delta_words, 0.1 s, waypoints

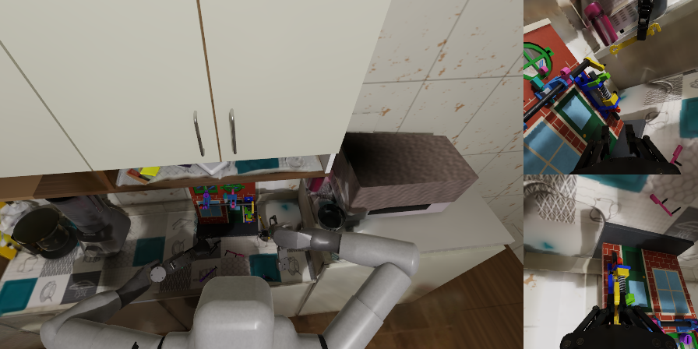R 35 993 521, -24 84 49, -92 -4 -38, 4. L -165 1046 509, 82 1 57, 50 48 -72, 21. Camera 1231, 2 77 63, 100 -2 0

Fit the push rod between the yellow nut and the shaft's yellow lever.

R left 4 down 12 away 22 tipnear 2 cw 16 tipright 2 close 4 L right 2 up 1 near 1 tipaway 0 open 1
